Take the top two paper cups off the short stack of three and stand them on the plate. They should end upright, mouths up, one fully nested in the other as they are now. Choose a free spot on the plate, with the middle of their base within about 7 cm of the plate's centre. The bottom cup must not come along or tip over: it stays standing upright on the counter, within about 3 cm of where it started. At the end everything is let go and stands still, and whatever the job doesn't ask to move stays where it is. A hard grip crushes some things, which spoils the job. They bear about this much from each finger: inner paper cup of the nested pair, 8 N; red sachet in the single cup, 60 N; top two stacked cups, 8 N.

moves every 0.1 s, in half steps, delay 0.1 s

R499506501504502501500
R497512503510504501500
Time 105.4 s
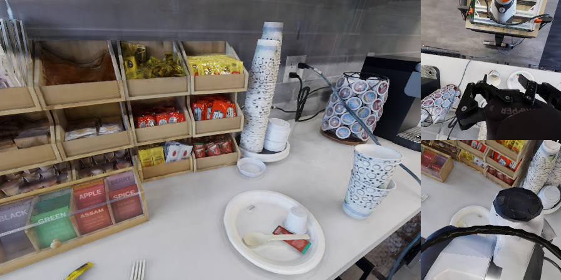C528 R602516325517598495419511442088e659440230

R493526505523512502500
R492538506533518503500
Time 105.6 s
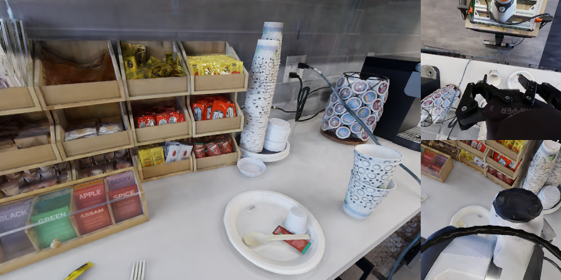C528 R601517325516599496419511443088e659440230

R493548505544522502500
R497552503551524503500
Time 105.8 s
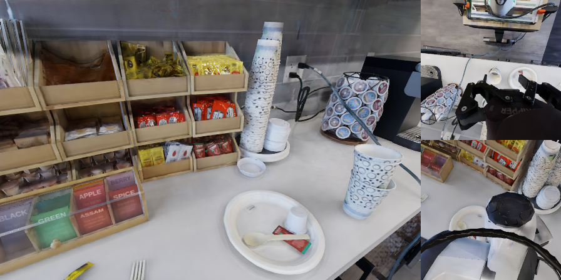C528 R599520326515599501416514447088e659440228

R500554503554526503500
R504554504555528505500
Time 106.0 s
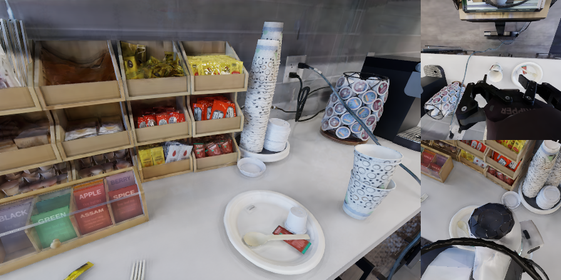C528 R598525327515598511414518453088e660441225

R506554505555528505500
R507552510555528505500
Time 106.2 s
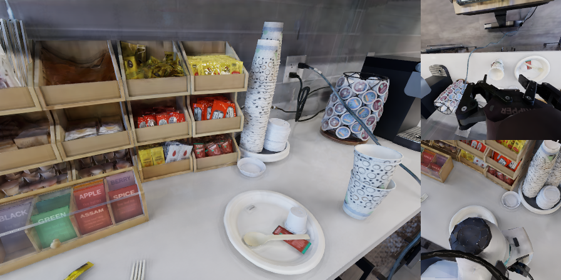C528 R596529327515596522411522461088e660443220

R507552510557528503500
R506550511557528503500
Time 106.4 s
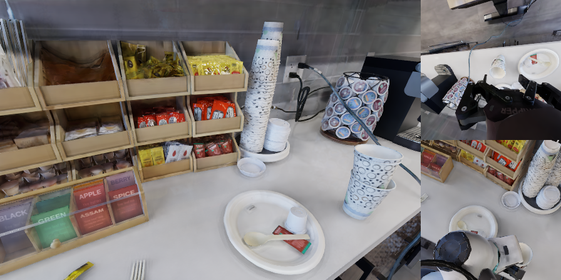C528 R595534327515593533408526470088e660445216

R505550513557528506500
R505550515557528506500
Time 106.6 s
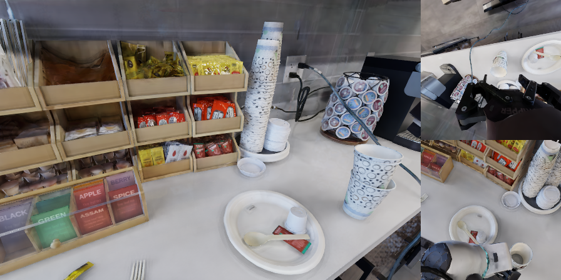C528 R595538328517588543406528480088e657446212

R505548515555526505500
R504546517555526505500
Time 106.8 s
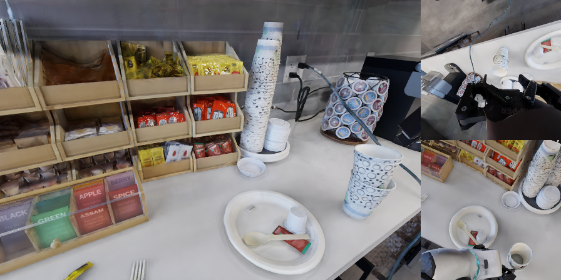C528 R594543328519583553405529490088e653448208

R502546518555526505500
R501544520555526505500
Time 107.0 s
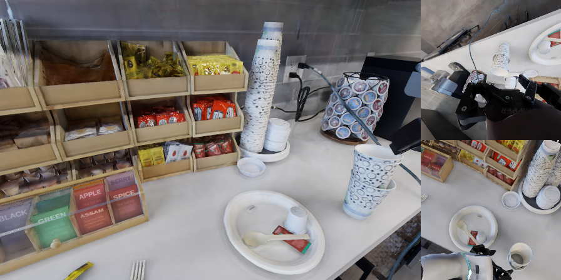C528 R593547328522576562404528499088e647450205

R501544520555526505500
R499542521555526505500
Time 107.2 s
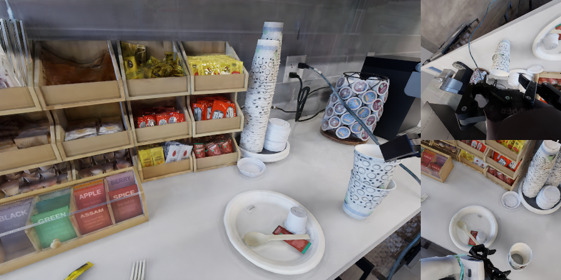C528 R593552329525568569404527509088e639453201

R498540523557526503500
R494536524557526503500
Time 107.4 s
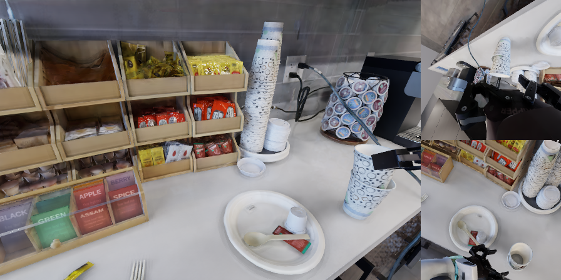C528 R593556329530560574405524519088e631458198

R487534526560524503500e383616453
R484532526557522503500
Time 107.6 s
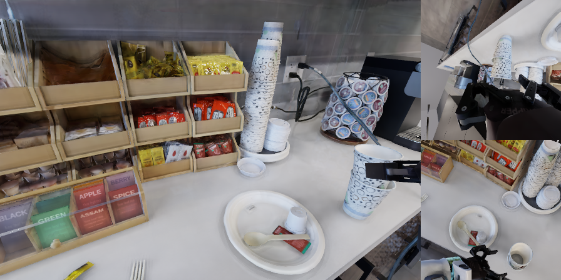C528 R592561329534551579406520528088e623465194

R488518522545518501500
R488512522538516500500
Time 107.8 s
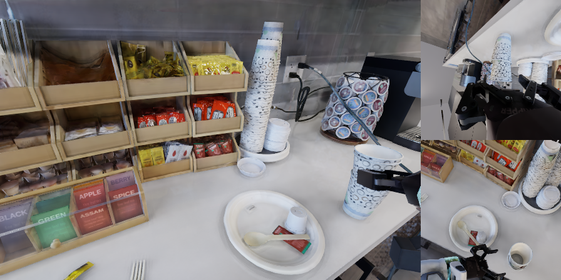C528 R592564330538542583407515535088e616472192

R488510519534514501500
R489514515531514501500
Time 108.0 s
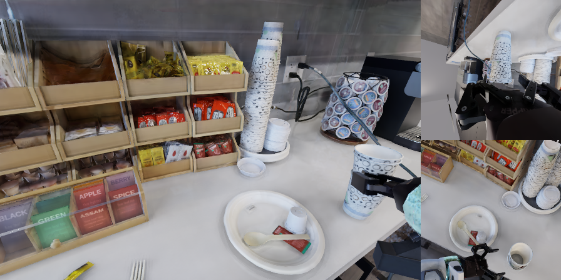C528 R591566331540535585409512539088e612477191

R489512512526512502500
R491510510524512500500
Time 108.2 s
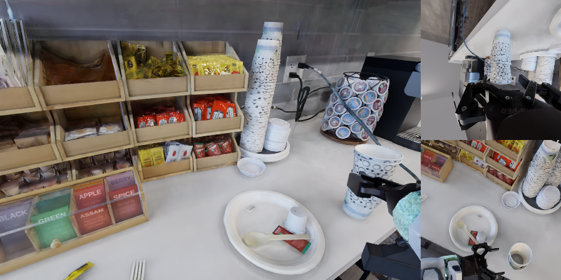C528 R591567332543530585410508542088e609481190

R491510510521512501500
R491512510521512501500
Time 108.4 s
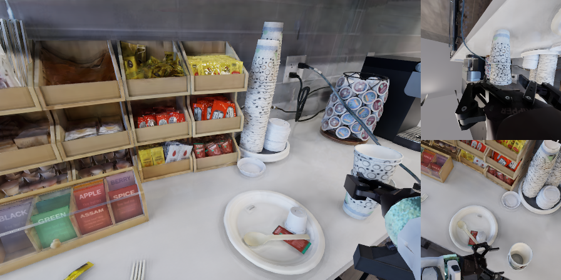C528 R591568332545526586411506545088e606485189

R492510509518508501500
R493508510516508501500
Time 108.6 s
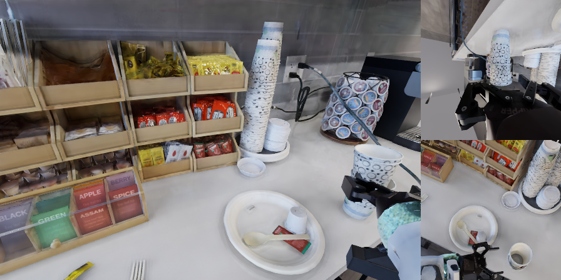C528 R590569332546523585412504547088e605487189

R495508509516508501500
R497504506511506500500
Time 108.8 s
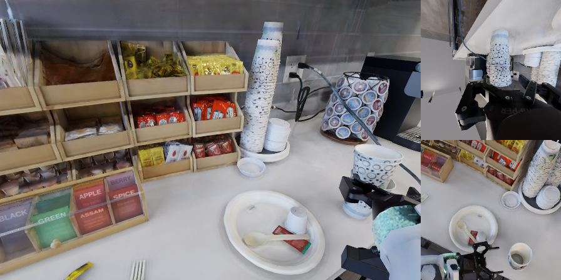C528 R590570333547521586412503548088e603490189

R496504504508504500500
R499502504506504500500
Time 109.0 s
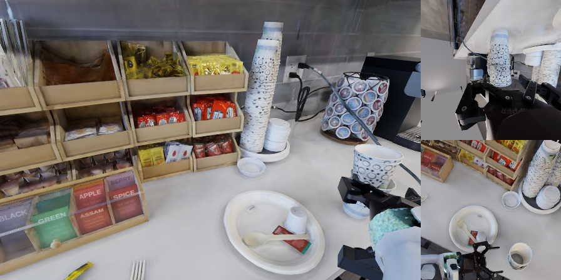C528 R590571333548519586413502549088e603491189

R499500504506504500500
R499502501504504501500
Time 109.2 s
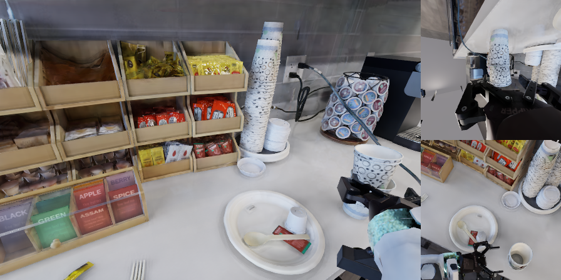C528 R590570333548519586413502548088e602492189

R497502503
hold
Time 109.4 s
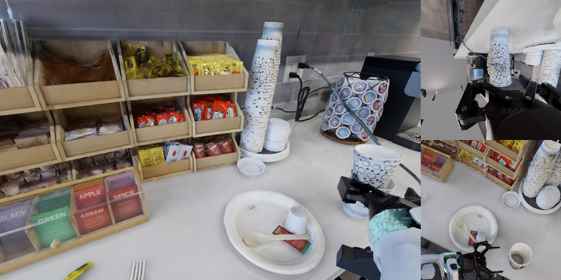C528 R590570333548518586413501549088e602492189

hold
hold
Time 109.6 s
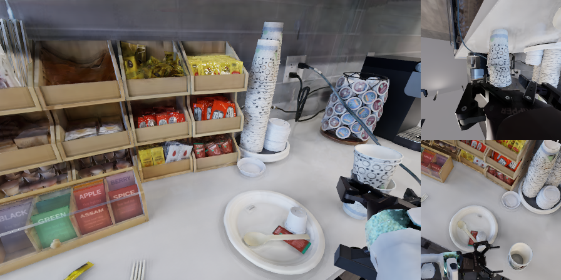C528 R589571333549518585413501550088e602493189

hold
hold
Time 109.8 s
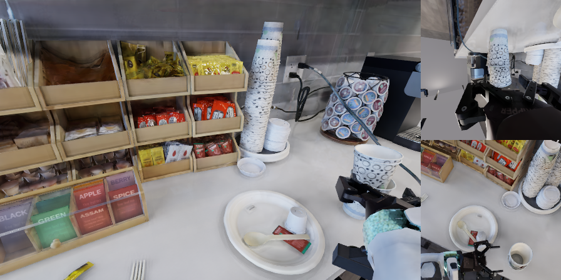C528 R589571333549517585413500550088e601494189

hold
hold
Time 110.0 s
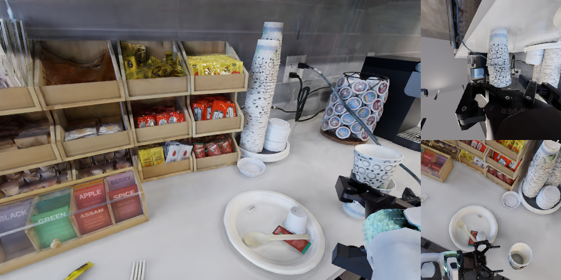C528 R589571334549517585413500550088e601494189

hold
R509500511501500493500
R515502525505498486500
R528502550508498477500
R533502568510496471500
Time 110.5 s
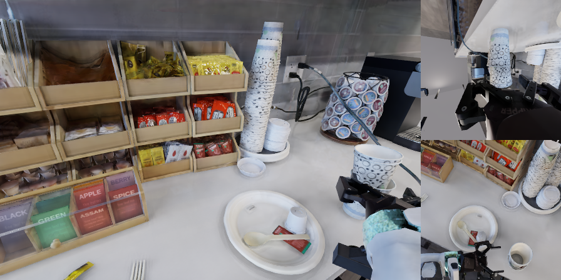C528 R591571334550516585414502551088e600495189

R524500563509494473500
R518502563505494480500
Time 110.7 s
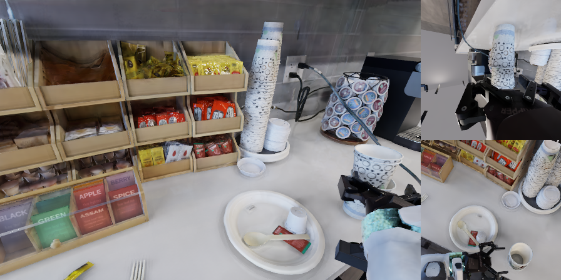C528 R594571338552510585415506552088e597499190

R512500558502492486500
R508500551500492492500
